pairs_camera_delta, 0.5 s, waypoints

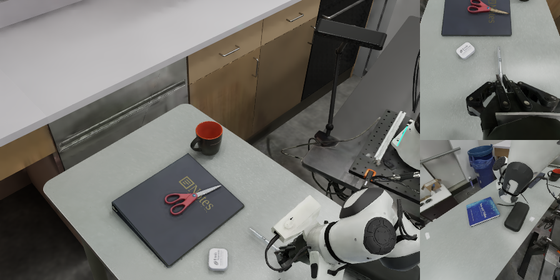R 185 290 1049, -38 32 87, 73 -48 49, 9. Camera 978, 0 -72 -69

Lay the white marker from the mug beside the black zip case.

position x=+0 y=+14 z=+10 rotation rx=-0.1 ry=+0.1 rz=+0.1 grip=-9
